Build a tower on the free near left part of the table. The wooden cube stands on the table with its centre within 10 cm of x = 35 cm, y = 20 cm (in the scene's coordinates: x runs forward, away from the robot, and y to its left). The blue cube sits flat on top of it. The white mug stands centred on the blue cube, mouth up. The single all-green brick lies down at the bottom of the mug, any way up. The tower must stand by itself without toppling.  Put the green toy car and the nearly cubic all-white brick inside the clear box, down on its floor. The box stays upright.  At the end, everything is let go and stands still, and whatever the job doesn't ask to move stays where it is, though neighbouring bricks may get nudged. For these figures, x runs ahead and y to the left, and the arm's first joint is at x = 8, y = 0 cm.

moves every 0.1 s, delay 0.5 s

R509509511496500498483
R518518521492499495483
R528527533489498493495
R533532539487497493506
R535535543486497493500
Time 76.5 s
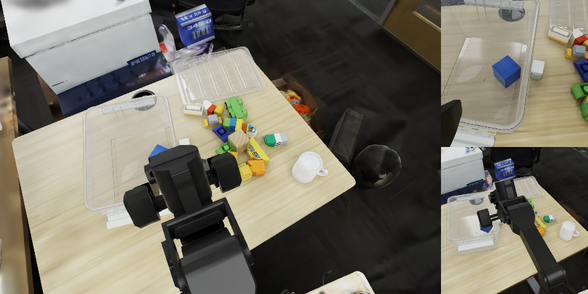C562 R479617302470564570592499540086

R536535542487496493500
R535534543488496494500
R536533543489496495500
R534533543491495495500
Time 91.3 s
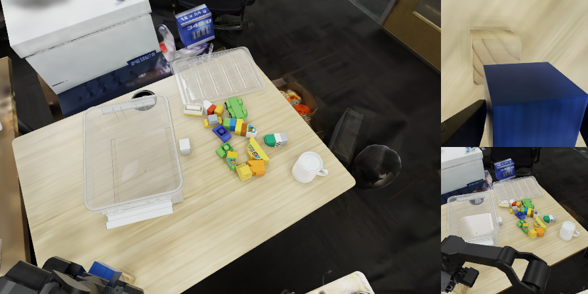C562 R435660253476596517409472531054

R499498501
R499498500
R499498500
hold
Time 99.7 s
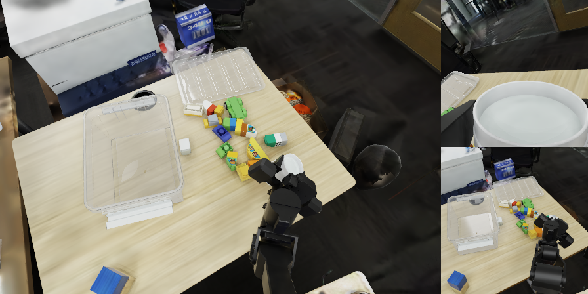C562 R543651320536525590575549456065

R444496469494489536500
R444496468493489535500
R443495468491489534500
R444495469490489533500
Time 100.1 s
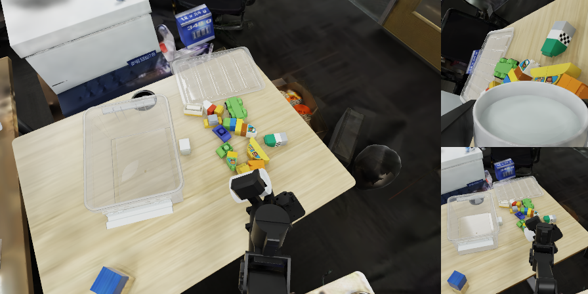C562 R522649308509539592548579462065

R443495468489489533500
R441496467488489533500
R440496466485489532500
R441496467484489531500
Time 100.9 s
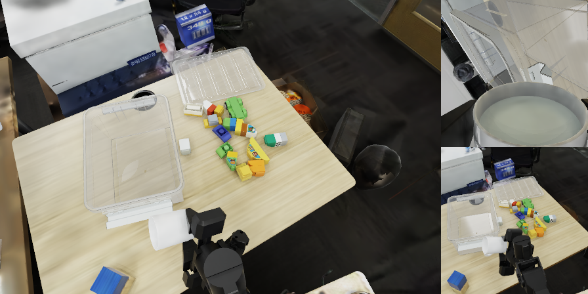C562 R476645282446540574480579442065

R458504475481493522500
R464506478483494519500
R473511484486495514500
R477513486489496512500
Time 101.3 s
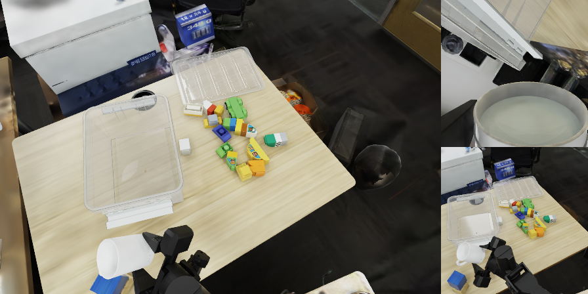C562 R453643268423529556462549422065

R486519492492498508500
R491522494495498505500
R497521499
R499517499
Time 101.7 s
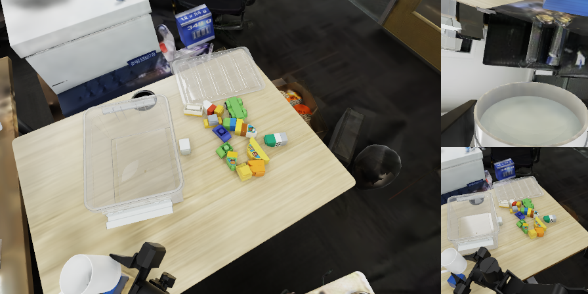C562 R437645258412518544459516410065

R501510500
R501504500
hold
hold
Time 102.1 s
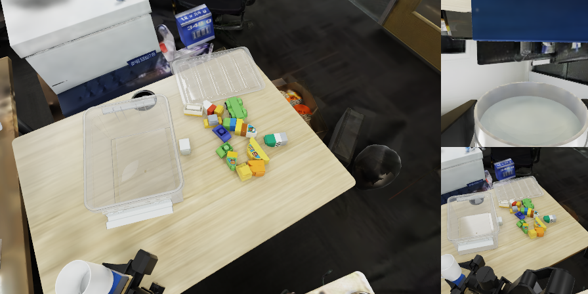C562 R432652255409514540460503408065

hold
R500503500
R500506501
R500507500
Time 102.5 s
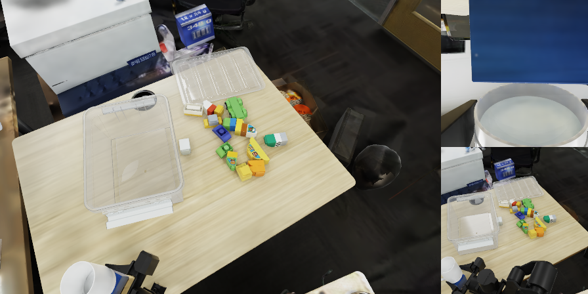C562 R432656255409513540460503408065

R500506500500500499500
R500506499
R500507500
R501506500
R502506500
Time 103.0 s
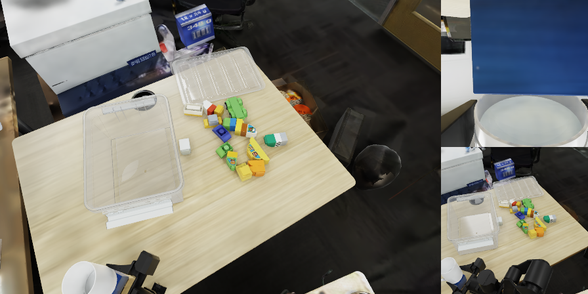C562 R432657255409514540460503408065

R501505499500500500514
R501503499
R500502500499500499496
R500499500500500500494
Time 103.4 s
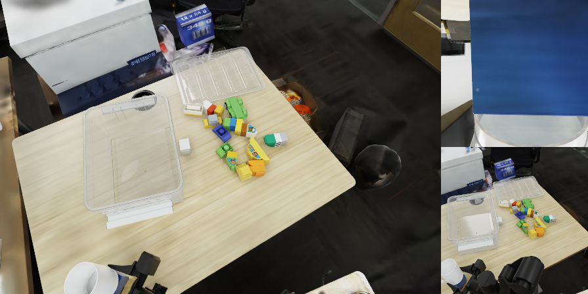C562 R432659254409514539461503408065

hold
R500500500500500500496
R500500500500500500494
hold
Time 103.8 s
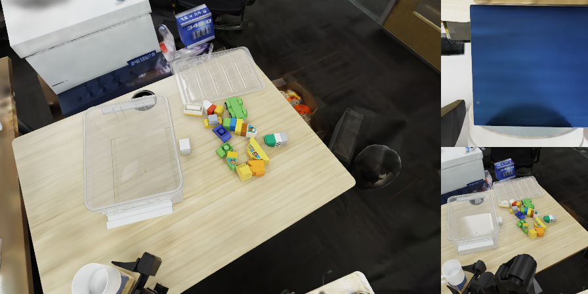C562 R432661254409514539461503408074

hold
hold
hold
R500500500500500500515
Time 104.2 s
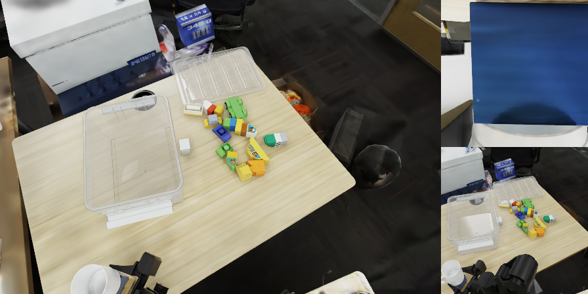C562 R432661254409514539461503408067

R500499500500500500515
R504495498500500500507
R509490496
R513486494
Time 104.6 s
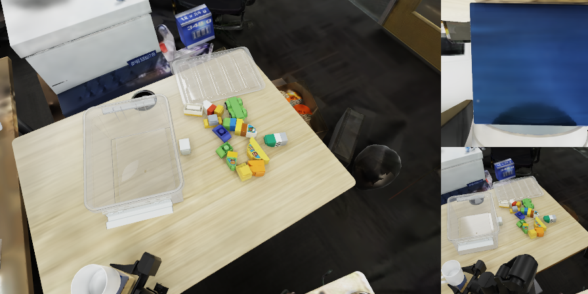C562 R432661254409514539461503408070

R514484493499500499500
R514483493
R514484493
R514483494
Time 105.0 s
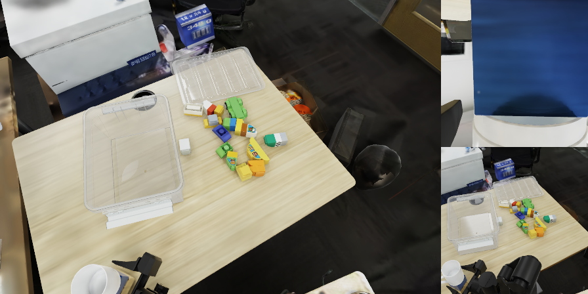C562 R433659254409514539461503408086

R513485494
R513487497501500497500
R514489500501500495500
R515492505502501492460
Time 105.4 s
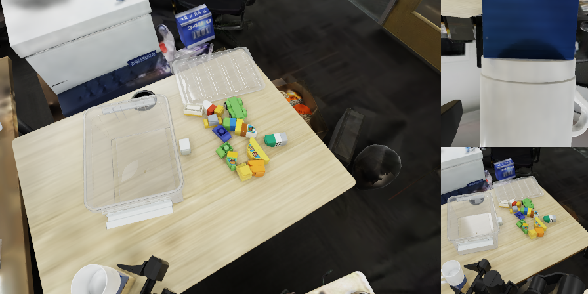C562 R438653251409515539461503408086

R516494508502501489460
R520496514503502485472
R522499519502503482493
R527502529501505476509
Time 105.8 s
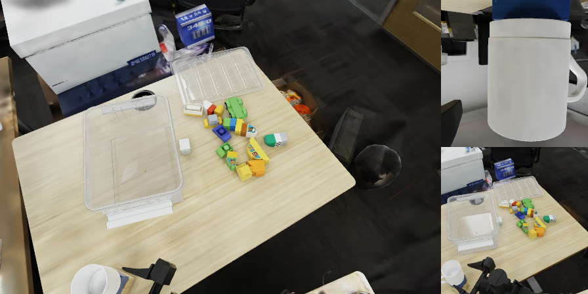C562 R444648250410517540460504408086

R530503536500507472500
R535505546498507468500
R538507551496507465500
R539507555495505464500
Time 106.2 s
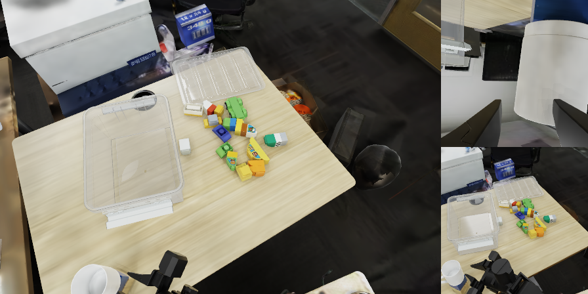C562 R451646255415531542460513409040

R537507554495502465500
R535507554495499467500
R532507552494496468500
R528508551493492470500
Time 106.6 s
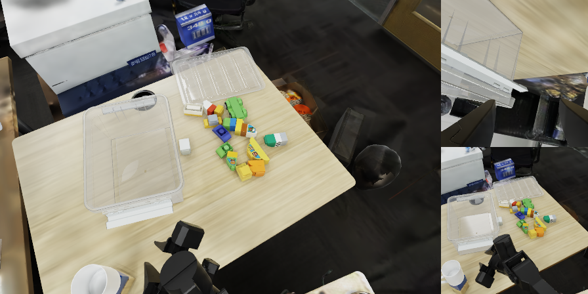C562 R463648271437562548461528412041

R526508552493489471500
R523508551492486473500
R520507550491483475500
R517508547491482478500
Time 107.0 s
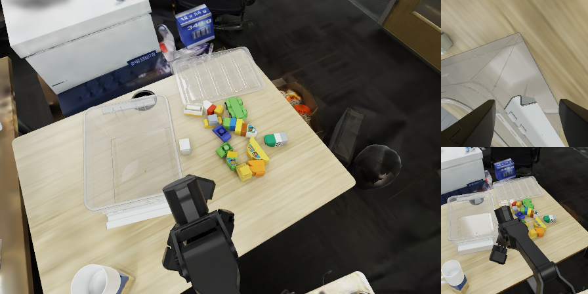C562 R478652292473586543477537410041

R516508545492481480500
R513509543492481482500
R513509541492481483500
R512512539493481484500
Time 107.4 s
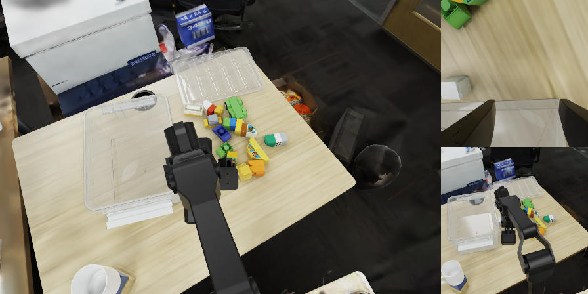C562 R487656313502595531507531405041

R511515536494482486500
R508521525496488491500
R506524515498494495500
R503516505
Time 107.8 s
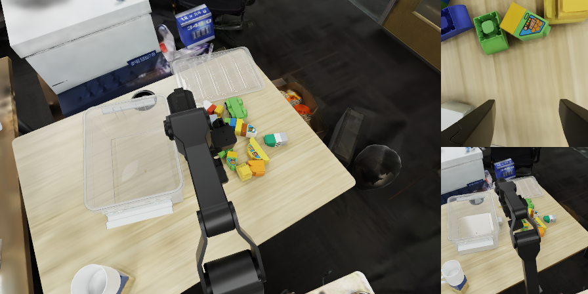C562 R493661331520595523538514409041

R501505502
hold
hold
hold
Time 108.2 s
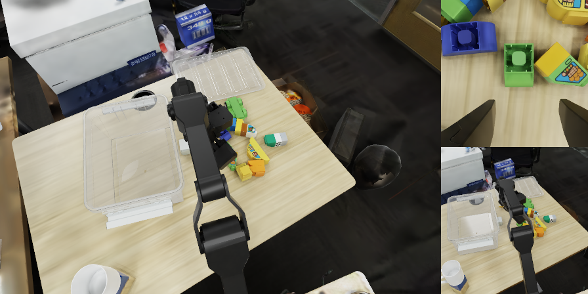C562 R497669342530593521558499419041

hold
R500511502
R501523503501500501500
R503528503
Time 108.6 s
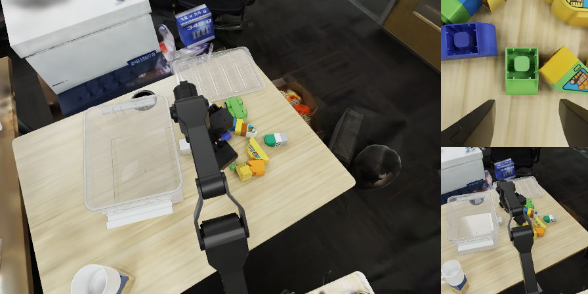C562 R498672343531593521559499419041

R503526503
R502518503
R502515502
R502510502
R501508501
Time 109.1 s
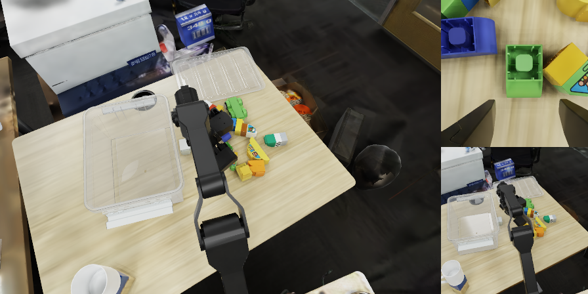C562 R498677344530593521559499419041

R500505500500500500484
R500503500500500500484
R500501500500499500493
hold
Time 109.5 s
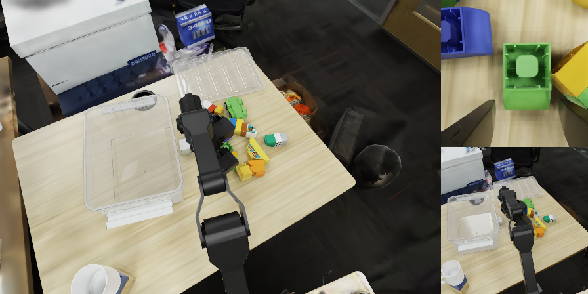C562 R499684345530593522559500419041

hold
hold
R500500500499500500507
R500485499
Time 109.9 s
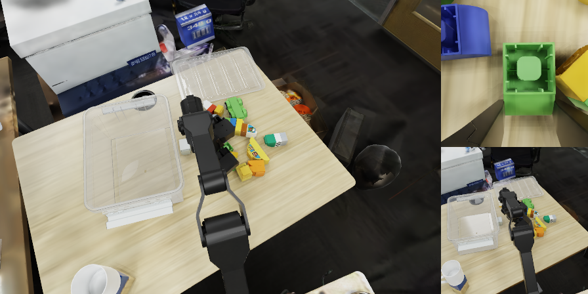C562 R499686345530593522559500419029

R500470499
R496457490502505502500
R493453481503510504500
R487455469503512506500
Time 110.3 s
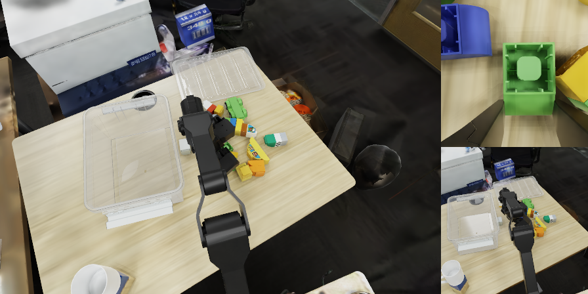C562 R499686345530593522559500419029

R483456462502512506500
R479459457502511506500
R476461456502510506500
R474465454501509508500
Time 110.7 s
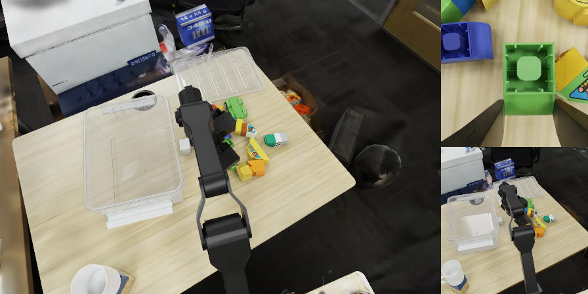C562 R499674343530593521556501417029

R472467454501508509500
R469471454500506512500
R467474456500505514500
R464476455498504516500
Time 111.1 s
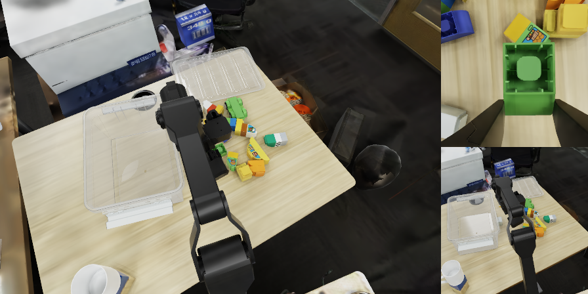C562 R492656328526595519541507409029

R462477454497505518500
R460478453496504519500
R459479454496503520500
R459479454495503520500
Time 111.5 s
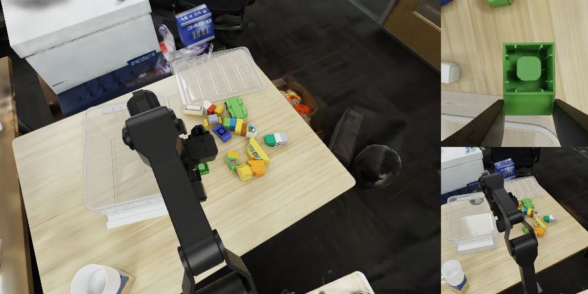C562 R480643310516597518530513405029

R459479453494503520500
R459480453493503520500
R458480452493502519500
R458483452491501520500
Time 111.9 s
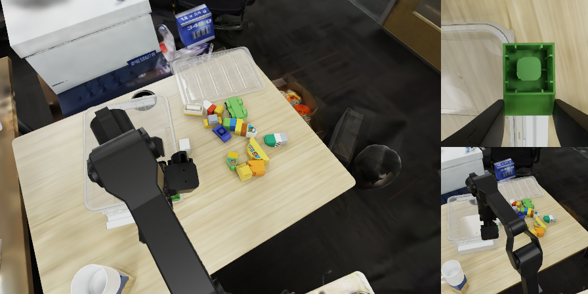C562 R465634292493599514520515403029

R458487452490501520500
R466499461491501516500
R474508469494501512500
R486520485497501506500
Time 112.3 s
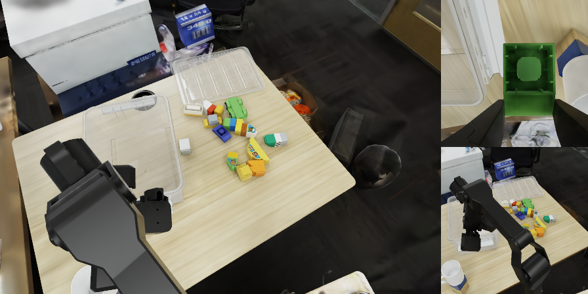C562 R448625273468594507511511401029

R495525494
R500517500
R500505500
hold
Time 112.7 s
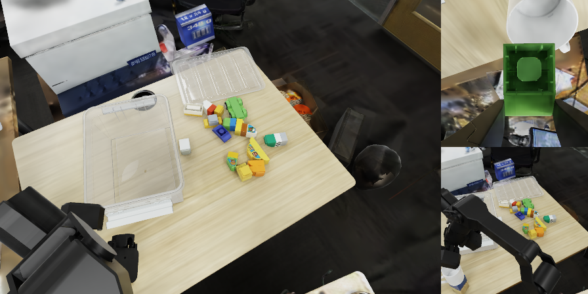C562 R433623255447584497507501400029

hold
hold
hold
R501508500
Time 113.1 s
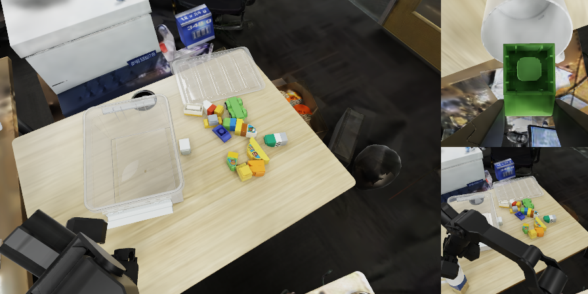C562 R431630252444583496506499400029

R503517499
R503524499
R501525500
R499519501
R500514500
R500508500
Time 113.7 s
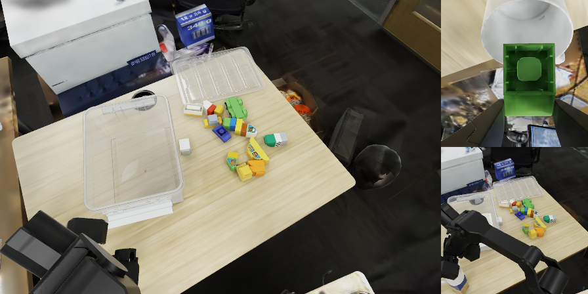C562 R432632252444582496506499400029

R500508499
R500504500500500500514
R500502499500499500507
R500501500
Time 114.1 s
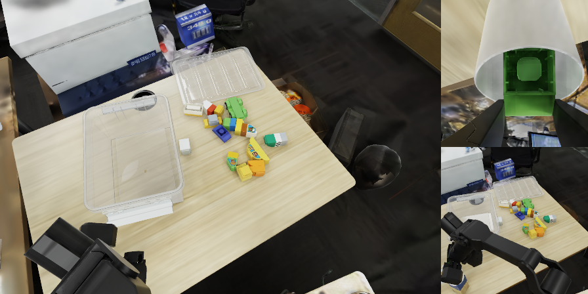C562 R432640252444583496506500400029

R500500500500500500494
R500500500500500500505
hold
hold
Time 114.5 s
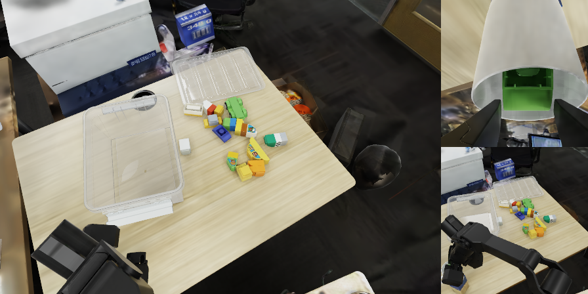C562 R432643252444583496506500400038

hold
hold
R500491500
R500482500
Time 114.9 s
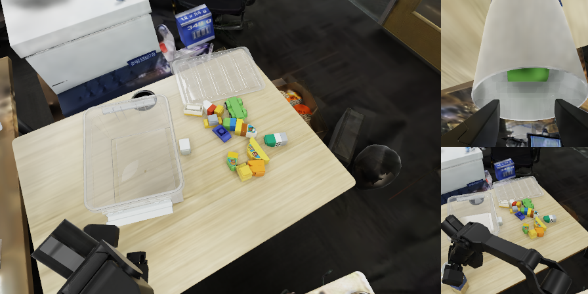C562 R432643252444582496507500400035

R502470500
R503463501
R514470516507496497540
R525480530513492494540
R536496543518489492537
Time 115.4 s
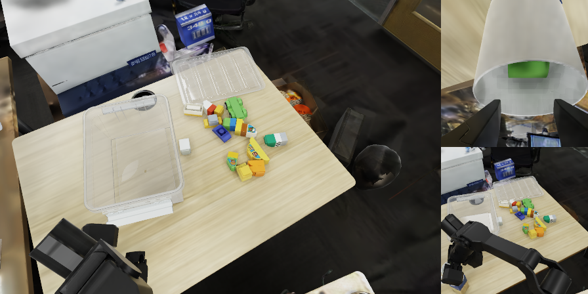C562 R432641252443582496507500400034

R541505548519488491516
R543513552519488489500
R541515551519487489500
R541518551518488489500
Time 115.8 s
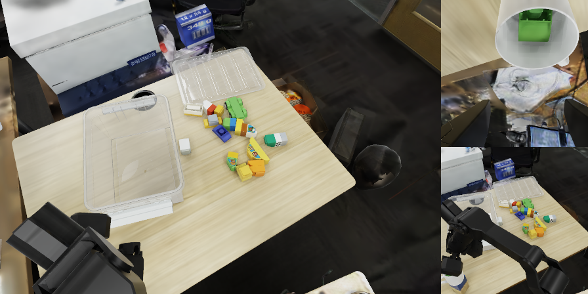C562 R435628256445583498510505401059

R541518551518488488500
R541519550517488488500
R540519550517487488500
R539519550516487488500
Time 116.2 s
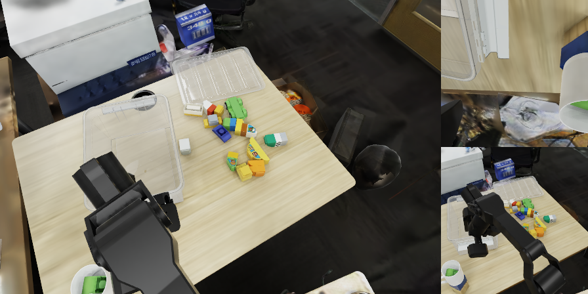C562 R451631276454588511529527408085

R538518550517487487500
R538520551516488488500
R537521551516488488500
R536521552516488488500
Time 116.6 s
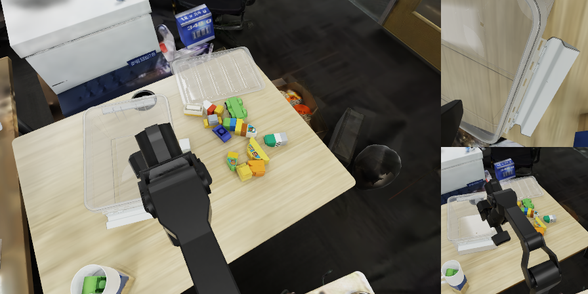C562 R467638297463590525549542424085

R535521552517487488500
R536521552517488488500
R535520553517488488500
R534519553518488488500
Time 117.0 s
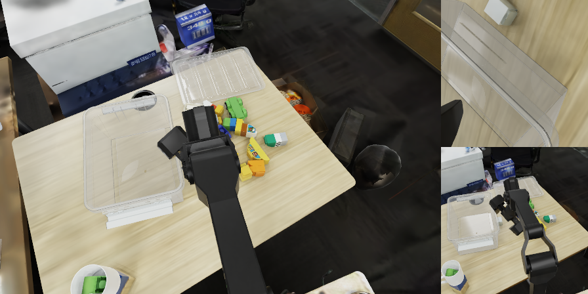C562 R482646317471587539568548445085

R534519554518489488500
R533520554518489487500
R531520554518490487500
R527521555518491488500
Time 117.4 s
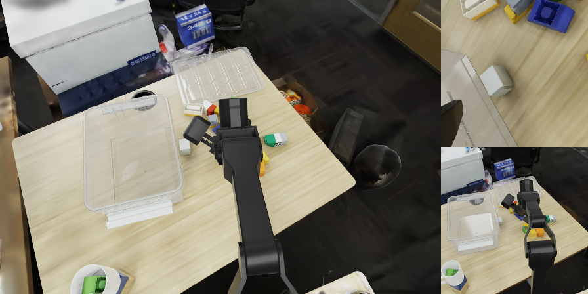C562 R496655338475580554583547469085

R524521556518491489500
R512519545512494493500
R502517534505497496500
R497509517
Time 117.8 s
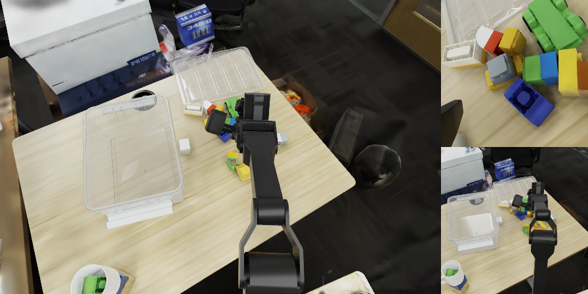C562 R509664360477569569593537494085

R499503506
hold
hold
hold
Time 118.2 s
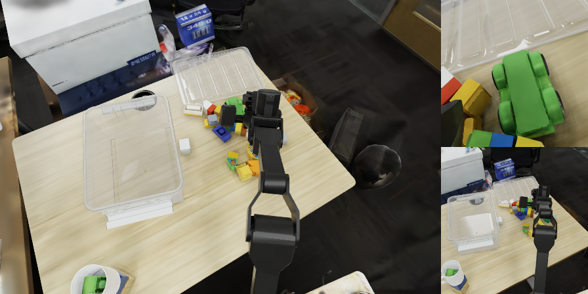C562 R516674380476557579596526511085

hold
R497506508501501496500
R494509517501502492500
R494512523501502493500
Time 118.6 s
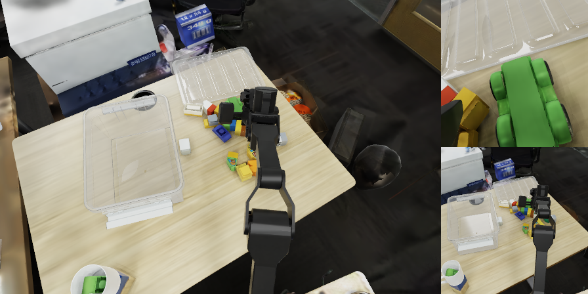C562 R515675383476556579596525511085

R495513523501501496500
R498512518
R498509514
R498505511
R499504510
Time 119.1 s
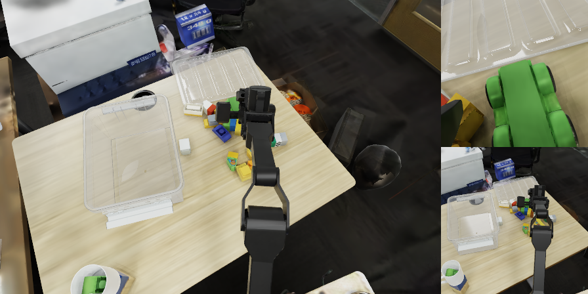C562 R514678387480557580598519511085

R499504506500500500467
R500502502500500500467
R501502500499500500480
R501503500499500500494
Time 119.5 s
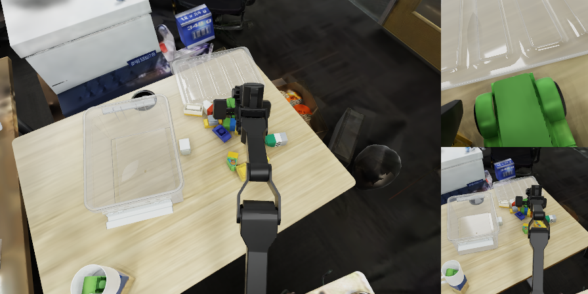C562 R512683394482557580598516510085

R501502500500500500494
R501502499500500500494
R500501499500500500504
R500502500
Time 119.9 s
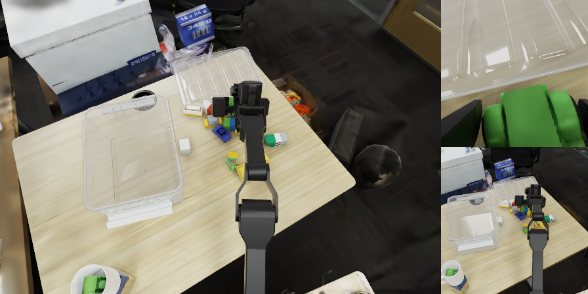C562 R512683396482557580598516511059

hold
hold
R501484497
R501469493
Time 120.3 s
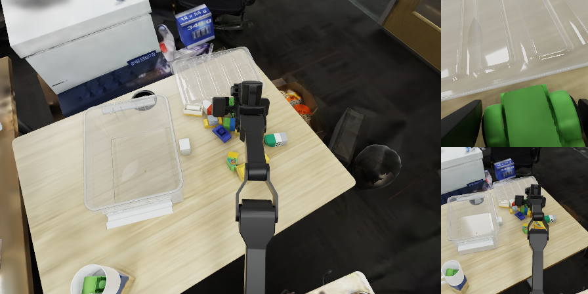C562 R512683396482556581598516511059

R493454487500498500500
R484444483502495500500
R470447477503491501500
R461453473503488501500
R454459471504486500500
